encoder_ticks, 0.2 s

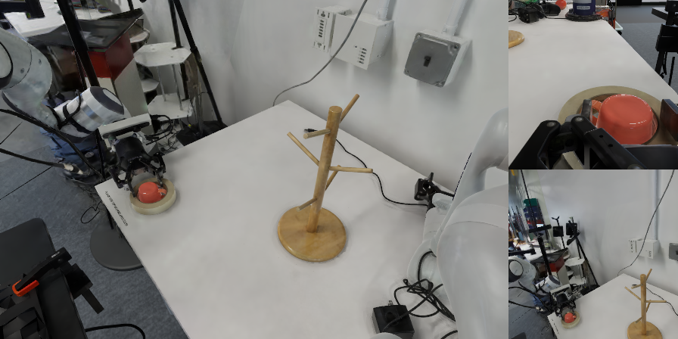R joints 57 78 -16 -64 -24 75 -30, 440 221 37, -12 -97 -23, -99 12 2, 68. Camera 297 -410 631, 46 58 -67, 78 -62 0
2699,2932,1867,1318,1776,2902,1705,68

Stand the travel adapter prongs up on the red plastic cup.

2700,2926,1867,1311,1771,2903,1701,68
